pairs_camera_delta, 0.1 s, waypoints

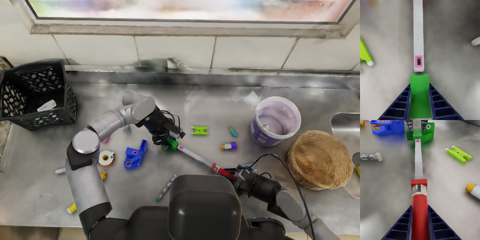R 182 219 1154, -75 -24 62, 53 -77 36, 24. L -30 101 1204, 45 60 66, -51 78 -35, 28. Camera 1181, 1 -40 -92

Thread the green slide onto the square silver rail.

R: position x=+0 y=+1 z=+0 rotation rx=-0.3 ry=+0.0 rz=-0.8 grip=-24 | L: position x=+8 y=+4 z=-3 rotation rx=-0.1 ry=+0.3 rz=+0.1 grip=-28
